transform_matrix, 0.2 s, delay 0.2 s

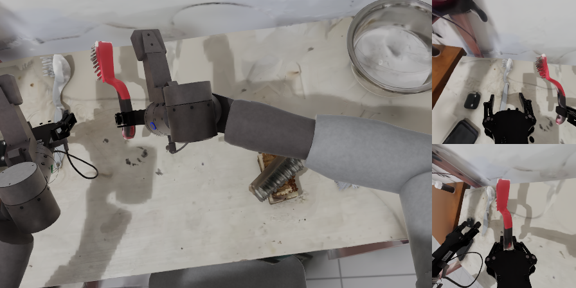R 461 162 85, 31 53 -79, 23 -85 -48, 25. L 462 316 97, 72 16 -67, 23 -97 0, 69. Camera 147 -5 850, 31 0 -95, -7 -100 -3
right matrix: 0.922 0.233 0.310 0.461 0.037 -0.848 0.529 0.162 0.386 -0.476 -0.790 0.085; gripper: 0.025
left matrix: 0.654 0.225 0.722 0.462 0.154 -0.974 0.165 0.316 0.741 0.003 -0.672 0.097; gripper: 0.069

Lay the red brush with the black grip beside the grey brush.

right matrix: 0.936 0.155 0.315 0.461 -0.028 -0.862 0.506 0.177 0.350 -0.482 -0.803 0.077; gripper: 0.000
left matrix: 0.654 0.226 0.722 0.462 0.155 -0.974 0.165 0.316 0.740 0.004 -0.672 0.097; gripper: 0.070
